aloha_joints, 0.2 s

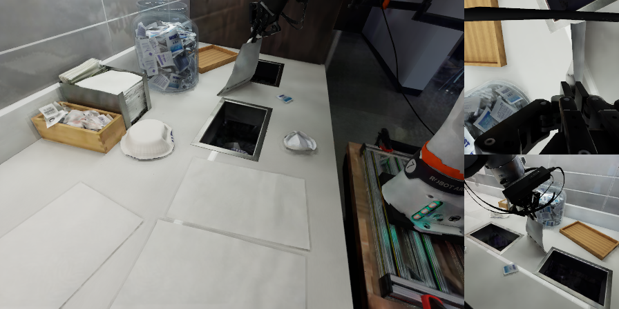R joints -8 3 -22 -129 11 157 -106, 547 -315 187, 39 -17 -91, -83 37 -42, 9. Camera 372 510 400, 18 -73 -67, -95 -31 9
[-0.147, 0.052, -0.377, -2.254, 0.199, 2.740, -1.848, 0.10]

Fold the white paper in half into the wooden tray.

[-0.146, 0.077, -0.373, -2.228, 0.214, 2.780, -1.858, 0.00]
